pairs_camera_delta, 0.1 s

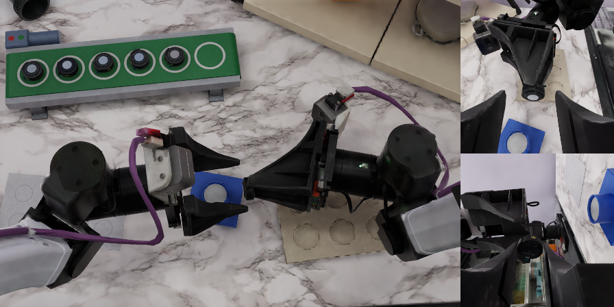R 38 37 770, -98 -17 11, 3 42 91, 30. L 6 39 748, 99 -14 9, 17 92 -36, 55. Camera 853, 1 -35 -94

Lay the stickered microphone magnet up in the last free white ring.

R: position x=+2 y=-6 z=-9 rotation rx=+3.1 ry=-1.6 rz=-0.4 grip=-12 | L: position x=+8 y=-2 z=-2 rotation rx=+0.7 ry=+0.7 rz=-0.3 grip=+1
